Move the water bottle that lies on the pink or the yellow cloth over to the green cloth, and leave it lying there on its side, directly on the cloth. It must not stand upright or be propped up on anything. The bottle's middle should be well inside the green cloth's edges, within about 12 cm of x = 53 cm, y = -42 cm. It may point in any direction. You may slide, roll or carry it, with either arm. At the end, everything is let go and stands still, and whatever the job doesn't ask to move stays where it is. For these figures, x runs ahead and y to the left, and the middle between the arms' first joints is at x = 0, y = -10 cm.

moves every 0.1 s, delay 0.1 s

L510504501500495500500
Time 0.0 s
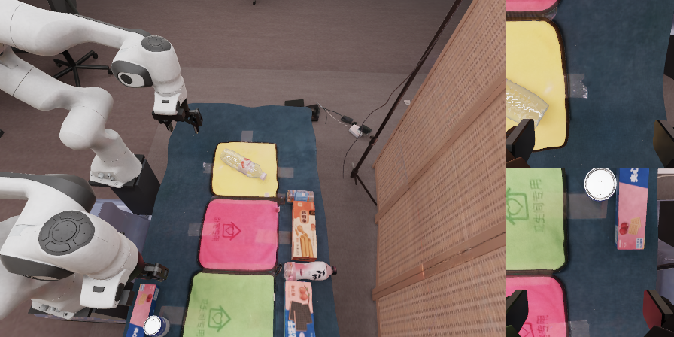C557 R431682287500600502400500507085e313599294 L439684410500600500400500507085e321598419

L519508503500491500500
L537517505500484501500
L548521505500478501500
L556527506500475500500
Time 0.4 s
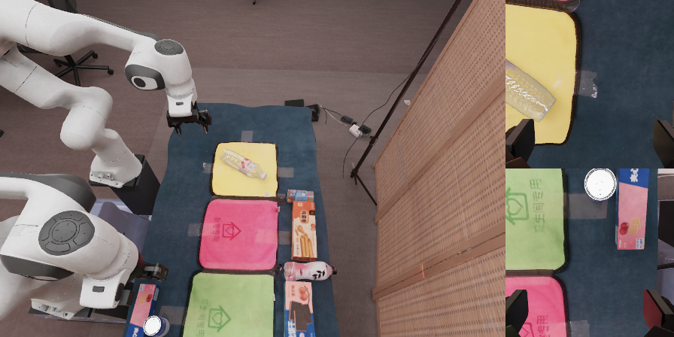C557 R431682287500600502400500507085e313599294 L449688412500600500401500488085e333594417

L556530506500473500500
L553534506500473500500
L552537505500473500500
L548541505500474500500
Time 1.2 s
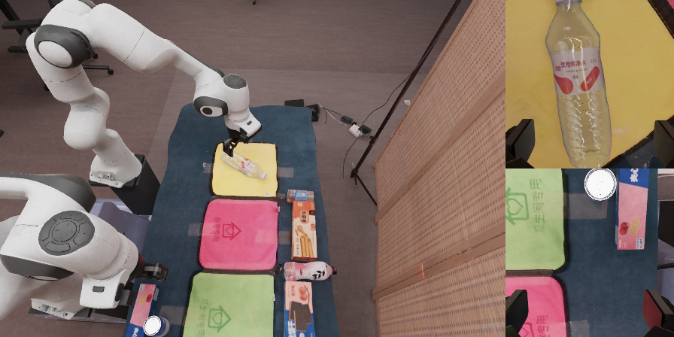C557 R431682287500600502400500507085e313599294 L487720416499600499437499422085e385596417

L508518501501492500500
L504509501500496500500
L502502501
hold
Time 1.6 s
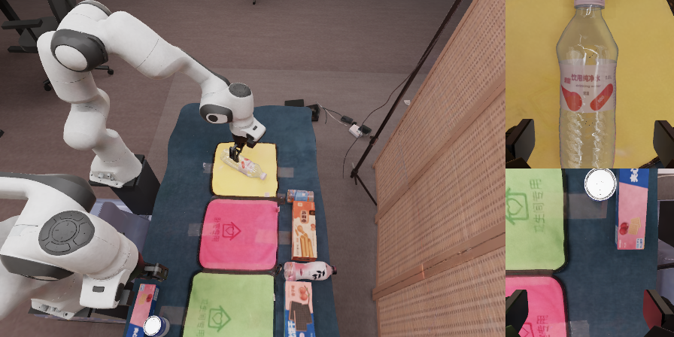C557 R431682287500600502400500507085e313599294 L490727417500600500445500416085e391599418

hold
hold
hold
L502511501
L503522503
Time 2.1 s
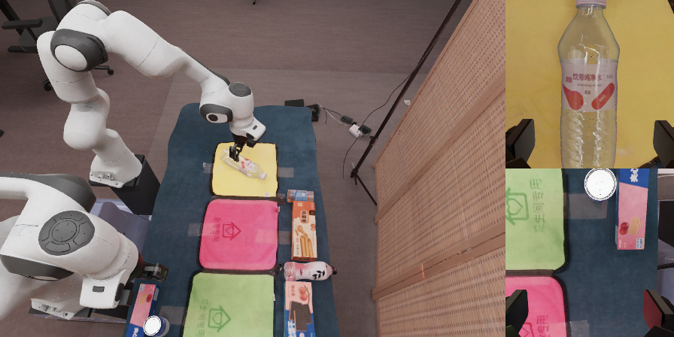C557 R431682287500600502400500507085e313599294 L490727417500600500445500416085e392599418

L504534503
L503535502
L502529500
L502515500
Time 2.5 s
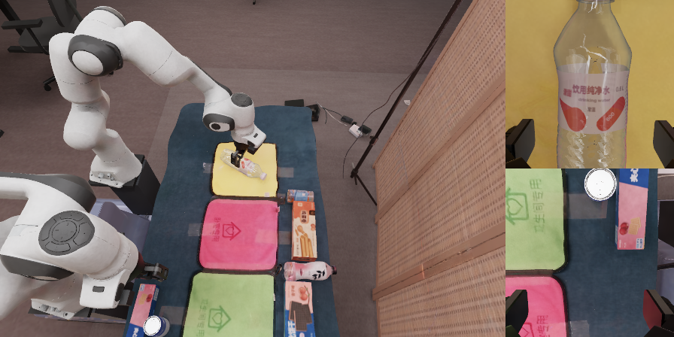C557 R431682287500600502400500507085e313599294 L490739418499600499446499416085e399603419

L502512501
L501512501
L500517501
L501515500
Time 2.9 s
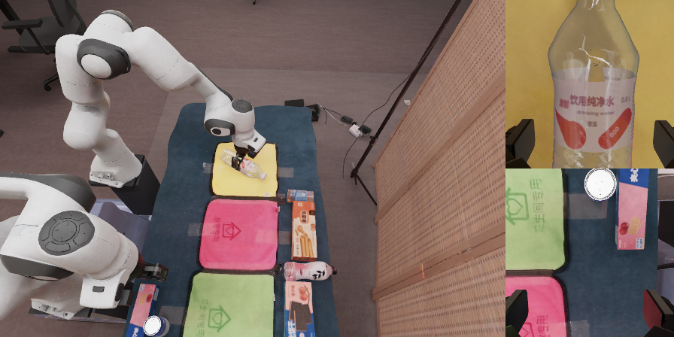C557 R431682287500600502400500507085e313599294 L490745418499600499446499416085e403605419

L502509500
L502505500
L501505501
L500506501
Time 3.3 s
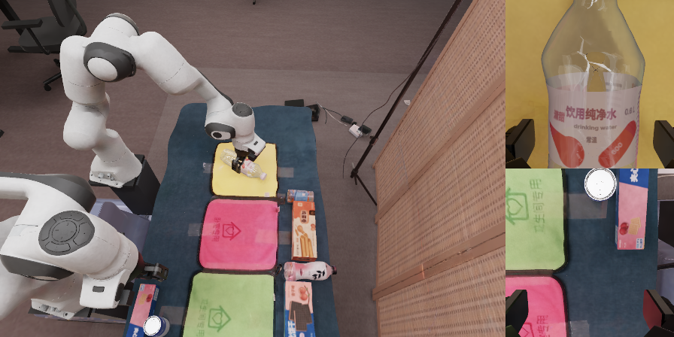C557 R431682287500600502400500507085e313599294 L490749418499600499446499416085e406607419

L501508501
L501509500
L501506500
L501502501501500499460
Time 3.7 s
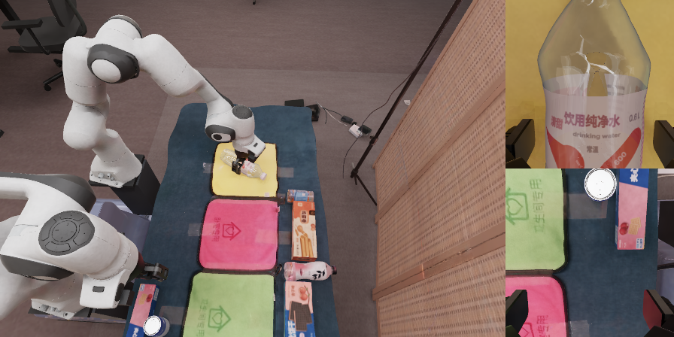C557 R431682287500600502400500507085e313599294 L490752418499600499446499416085e407609419

L501500501501500499460
L500500501501500500460
L499500500500500500460
L500500500500500500460
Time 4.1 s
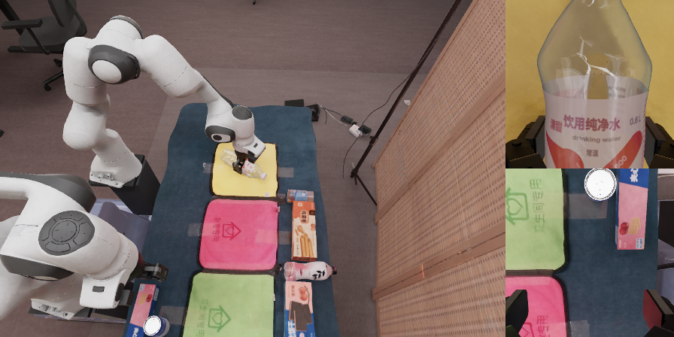C557 R431682287500600502400500507085e313599294 L491752418500600500446500416060e408609419

L500501500500500500460
L500502500500500500460
L500502500500500500460
L500502500500500500460
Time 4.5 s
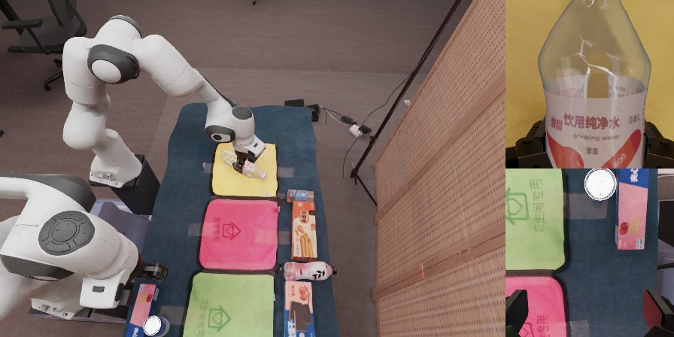C557 R431682287500600502400500507085e313599294 L491752418500600500445500416054e407609419

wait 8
L499492500
L499482499
L497469485
L495461471
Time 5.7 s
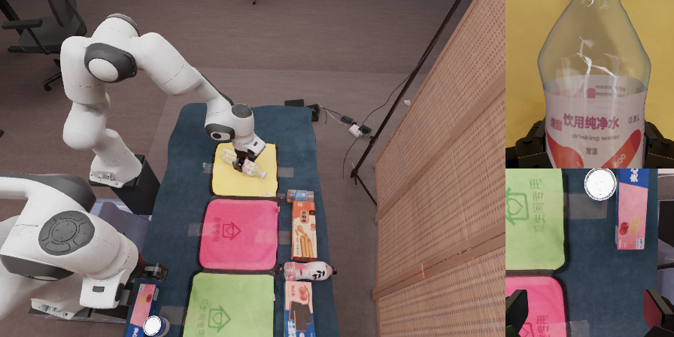C557 R431682287500600502400500507085e313599294 L491748417500600500445500416054e405607418

L492470449
L492481440
L493491436
L495492437
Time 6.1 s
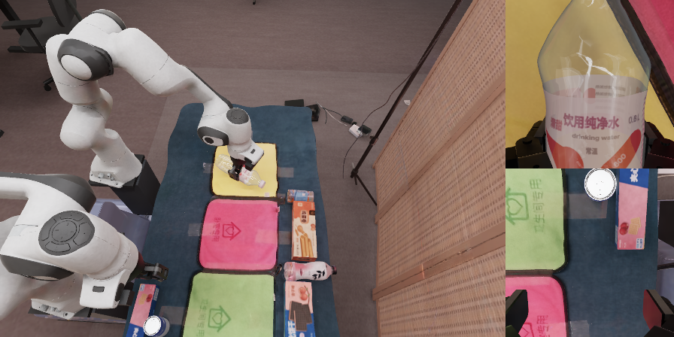C557 R431682287500600502400500507085e313599294 L488737396500600500445500416054e398602412

L496492438
L496493437
L496496436
L497497437
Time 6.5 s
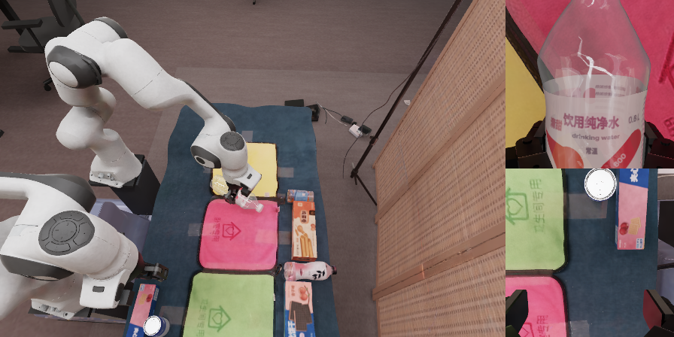C557 R431682287500600502400500507085e313599294 L485735369500600500445500416054e398603405

L498497437
L498498437
L498498437
L498499436
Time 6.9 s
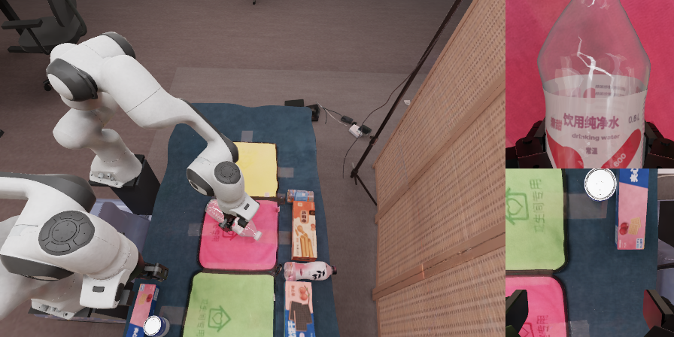C557 R431682287500600502400500507085e313599294 L483735342500600500445500416054e401607396

L498499436
L498499436
L499500436
L499501436
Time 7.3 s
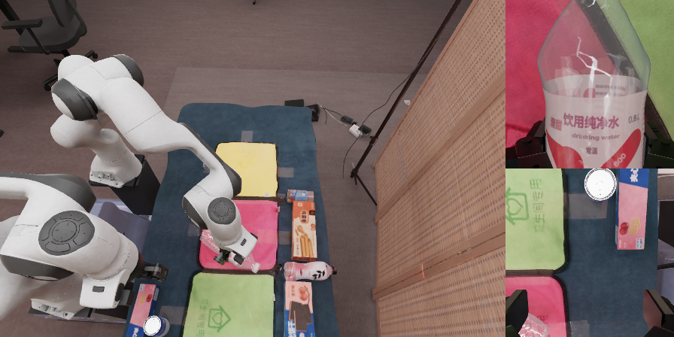C557 R431682287500600502400500507085e313599294 L481736315500600500445500416054e405615385

L499503436
L499504437
L500507443
L500509448
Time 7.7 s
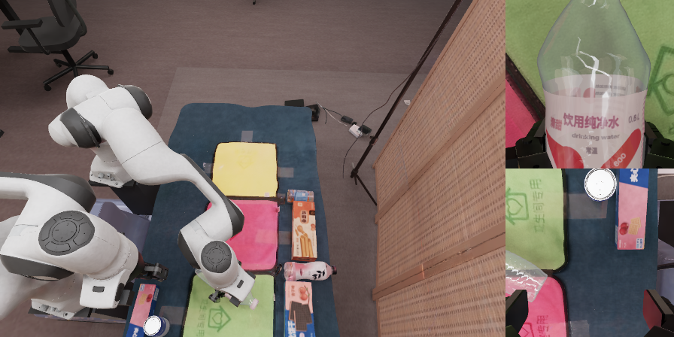C557 R431682287500600502400500507085e313599294 L479738288500600500445500416054e408628372

L501514461
L501517468
L502520483
L503520491
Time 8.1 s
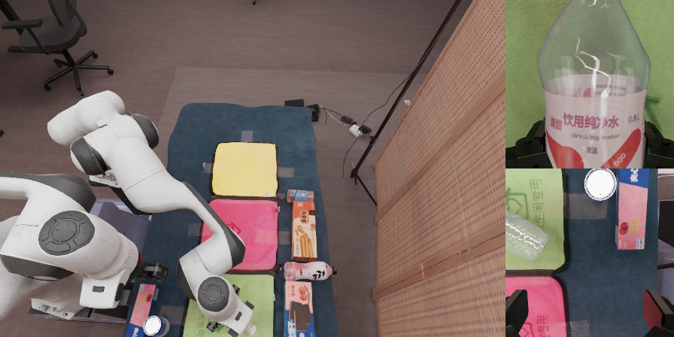C557 R431682287500600502400500507085e313599294 L478746273500600500445500416054e409643362

L502513498
L502508498
L501501498
hold
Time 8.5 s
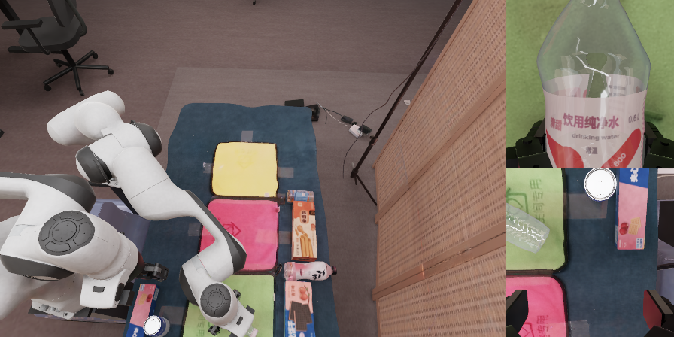C557 R431682287500600502400500507085e313599294 L479752271500600500446500416054e410648360

hold
hold
hold
L500501499500500500531
L500501499500500500531
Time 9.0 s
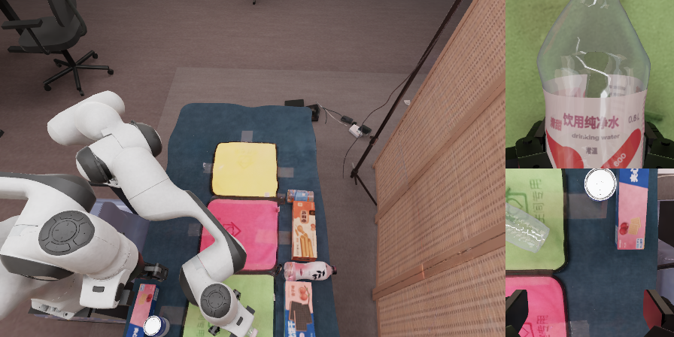C557 R431682287500600502400500507085e313599294 L479752271500600500446500416054e410649360

L500501499500500500531
L501499499500500500524
L501496499499500500515
L500498500500500500507
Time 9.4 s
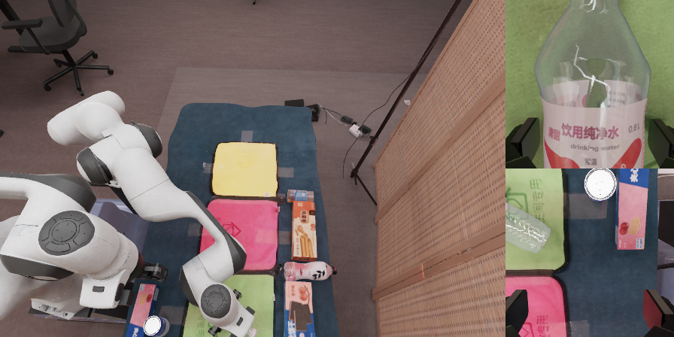C557 R431682287500600502400500507085e313599294 L479753271500600500446500416082e410649360

hold
hold
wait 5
L500490500
L500481500
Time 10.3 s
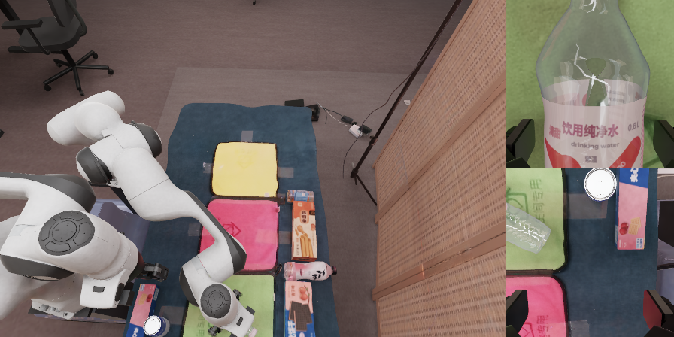C557 R431682287500600502400500507085e313599294 L479752271500600500446500416085e410648360

L499465501
L498458502
L499455502
L499457502
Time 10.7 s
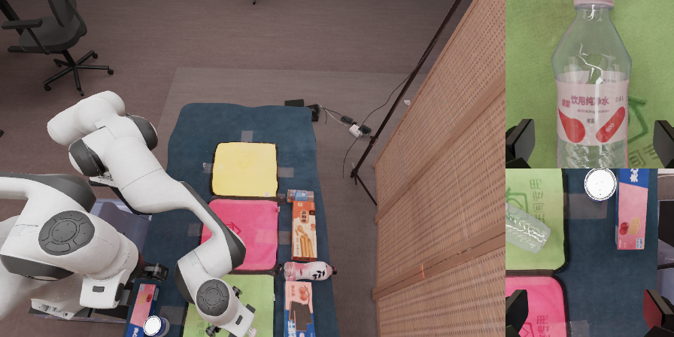C557 R431682287500600502400500507085e313599294 L479737271500600500446500416085e408642362

L499469501
L499478500
L499492500
hold
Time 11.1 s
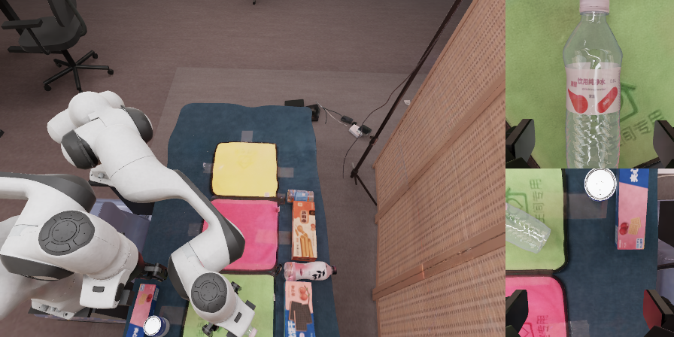C557 R431682287500600502400500507085e313599294 L479725271500600500446500416085e406636363

hold
hold
hold
hold
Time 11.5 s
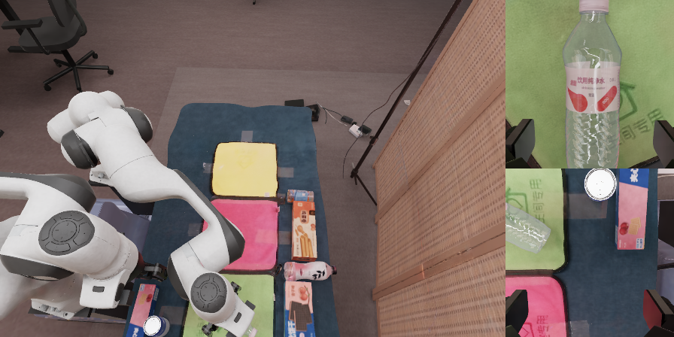C557 R431682287500600502400500507085e313599294 L479725271500600500446500416085e406636363

hold
hold
hold
hold
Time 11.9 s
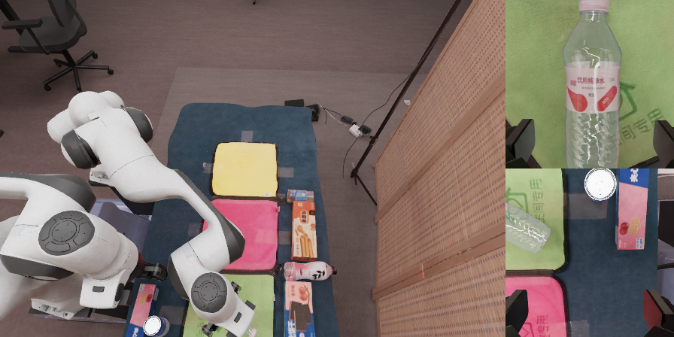C557 R431682287500600502400500507085e313599294 L479725271500600500446500416085e406636363

hold
hold
hold
hold
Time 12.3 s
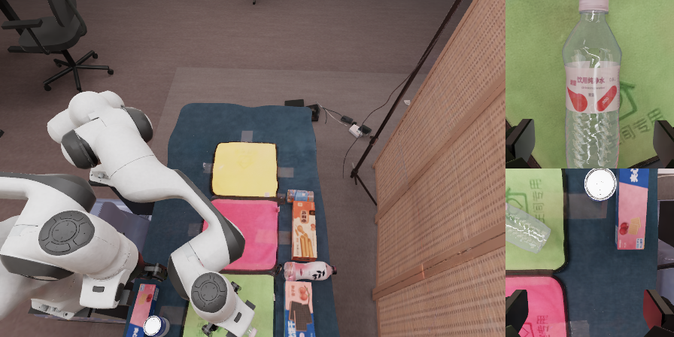C557 R431682287500600502400500507085e313599294 L479725271500600500446500416085e406636363

done
